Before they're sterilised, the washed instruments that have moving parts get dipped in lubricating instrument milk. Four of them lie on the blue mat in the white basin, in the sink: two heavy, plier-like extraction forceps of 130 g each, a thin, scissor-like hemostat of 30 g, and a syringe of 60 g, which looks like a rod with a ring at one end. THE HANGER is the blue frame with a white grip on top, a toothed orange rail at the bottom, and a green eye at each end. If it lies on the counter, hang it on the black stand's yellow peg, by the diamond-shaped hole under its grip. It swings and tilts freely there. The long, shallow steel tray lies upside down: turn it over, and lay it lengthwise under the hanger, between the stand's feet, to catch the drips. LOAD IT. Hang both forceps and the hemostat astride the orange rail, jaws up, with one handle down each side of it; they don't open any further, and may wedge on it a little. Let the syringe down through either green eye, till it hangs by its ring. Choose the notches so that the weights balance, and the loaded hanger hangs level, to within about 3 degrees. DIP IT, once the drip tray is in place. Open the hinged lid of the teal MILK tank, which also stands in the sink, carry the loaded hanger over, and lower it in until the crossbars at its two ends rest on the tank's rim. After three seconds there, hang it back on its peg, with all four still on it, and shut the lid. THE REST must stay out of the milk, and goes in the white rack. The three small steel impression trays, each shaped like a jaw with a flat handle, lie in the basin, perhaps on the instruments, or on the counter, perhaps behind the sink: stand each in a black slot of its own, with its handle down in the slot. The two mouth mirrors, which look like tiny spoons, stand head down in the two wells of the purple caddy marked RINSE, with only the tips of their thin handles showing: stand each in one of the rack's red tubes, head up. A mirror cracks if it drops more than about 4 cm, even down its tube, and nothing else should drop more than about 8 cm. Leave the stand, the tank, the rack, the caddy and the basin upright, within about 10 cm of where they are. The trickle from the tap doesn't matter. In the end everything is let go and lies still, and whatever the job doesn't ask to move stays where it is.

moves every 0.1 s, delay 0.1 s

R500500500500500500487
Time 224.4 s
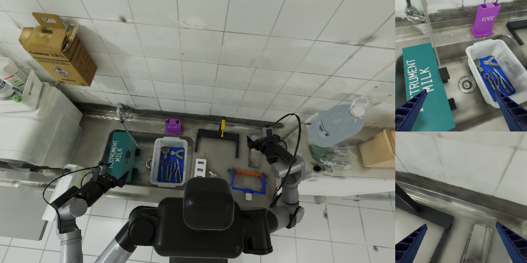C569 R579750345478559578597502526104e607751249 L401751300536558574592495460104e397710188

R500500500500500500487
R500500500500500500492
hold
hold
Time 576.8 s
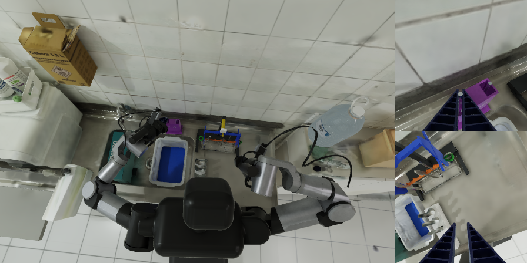C569 R551729297500593536582521447018e613675256 L457751372546549574585500448007e388731270

L501453501
L500453501
L499453500
L499454499
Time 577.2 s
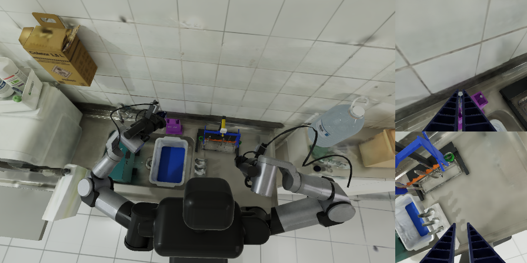C569 R551729297500593536582521447018e613675256 L457733372546549574585500447007e388722274

L502456491
L503458483
L503475488
L502491497
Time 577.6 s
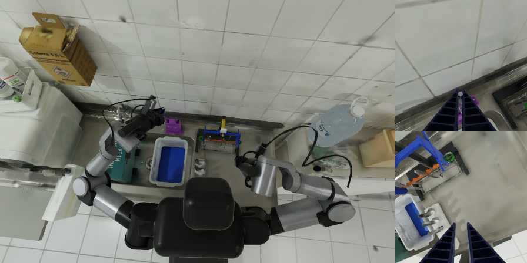C569 R551729297500593536582521447018e613675256 L458718368546548575585500448007e388715276

hold
hold
hold
hold
R500500500500500500516
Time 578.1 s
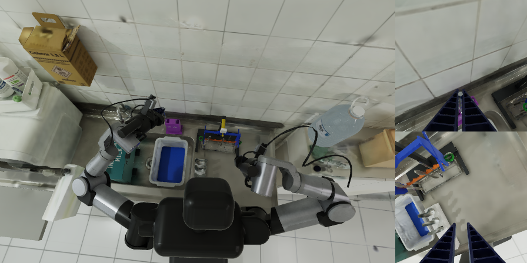C569 R551729297500593536582521447018e613675256 L458718368546548575585500448007e388714276

R500500500500500500516
R500500500500500500509
hold
hold
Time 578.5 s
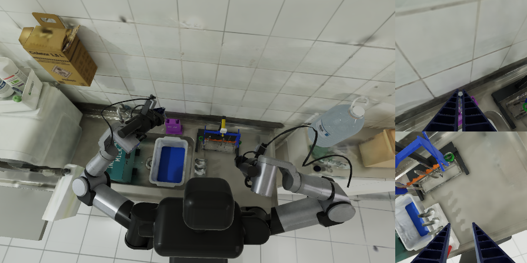C569 R551729297500593536582521447034e613675256 L458718367546548575585500448007e388715276

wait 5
L502505498497500498494e500502500
L507519491490499492494e501508500
L514538482479498484494e502516499
L521552471469497478494e503524499
L526557461461496474494e505530497
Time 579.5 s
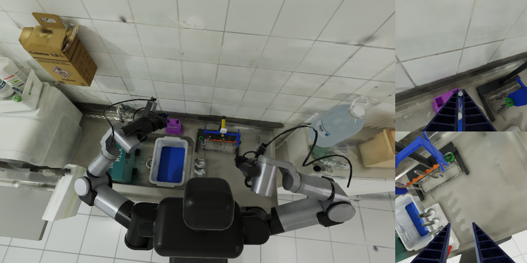C569 R551729297500593536582521447034e613675256 L465732360556557561583468454007e389721275

L530556450455495471494e506535494
L532549442450493470494e507538490
L532538437446493470494e509540486
L530524436444495470494e510540483
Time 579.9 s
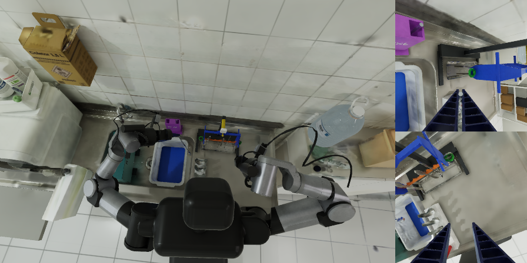C569 R551729297500593536582521447034e613675256 L479751335579557523558418505007e392735271

L524509440444496471494e511538479
L518497448447496474494e511535476
L511488457452498477494e511531475
L505483466458500479494e511526476
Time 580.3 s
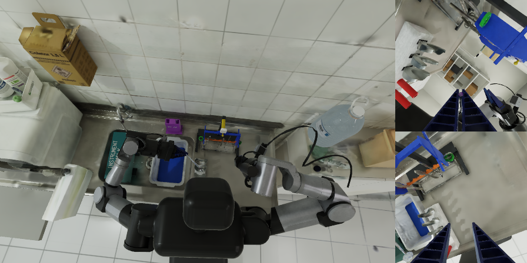C569 R551729297500593536582521447034e613675256 L489751312596527492525432569007e396749263

L500484477465500482494e509521479
L497487485474500486494e507515483
L497492493485500492494e504508490
L498497499495500497494e502503497
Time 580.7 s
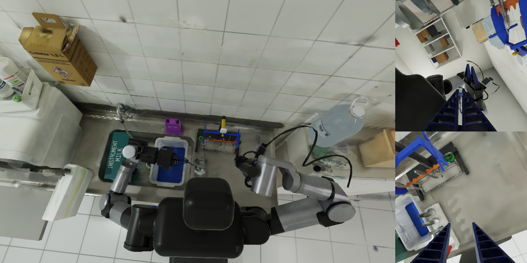C569 R551729297500593536582521447034e613675256 L489745304599502485515459590007e399756257

hold
hold
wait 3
R488501500497496503500e498501507
R459502497489488512500e493505522
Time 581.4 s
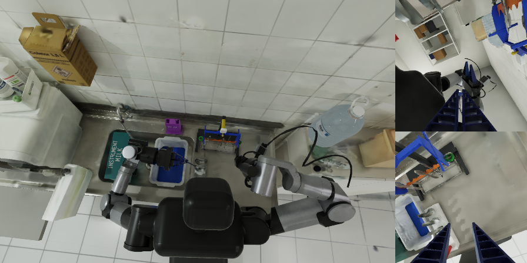C569 R550729297498594535583521448034e612676260 L488745305599501485514460591007e400757256

R425498495480480525500e488513539
R406487496476478536500e484524549
R407474502477482540500e484534548
R425469509482489537500e485535538
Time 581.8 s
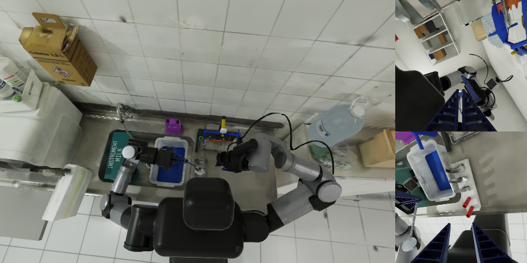C569 R514724295450587498582546465034e607683273 L488745305599501485514460591007e400757256

R455476511488496525500e491526522
R483489507495499511500e497512509
R496497503
hold
